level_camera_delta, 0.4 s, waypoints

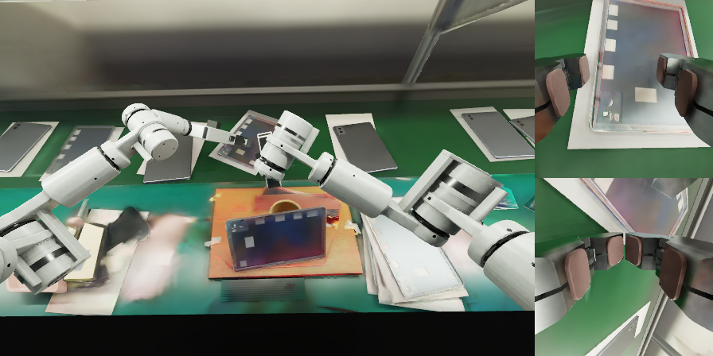R 1 722 642, 0 69 72, -14 -71 69, 14. L -133 718 716, 39 73 56, 88 -11 -46, 102. Base. Head 0 54. Camera 748, -1 81 59, 100 1 0

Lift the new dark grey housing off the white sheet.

R492509505500499500499 L500499499500499500500 B500500501 E500499
